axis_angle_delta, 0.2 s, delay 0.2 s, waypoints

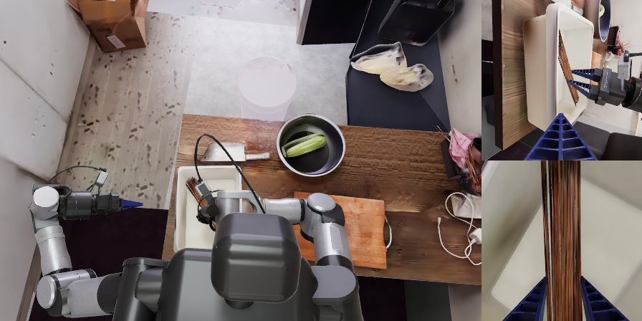R 269 118 87, 23 32 -92, 60 -79 -13, 38. L 260 346 185, 22 -84 -50, 9 -50 86, 0. Camera 24 0 1335, 33 1 -94, 5 -100 0

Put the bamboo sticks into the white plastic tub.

right position: 0.2 0.0 -3.8; rotation: -0.76 -0.65 0.02 4.1; gripper: 0.0
left position: 0.0 -0.1 0.0; rotation: -0.40 0.91 0.12 0.6
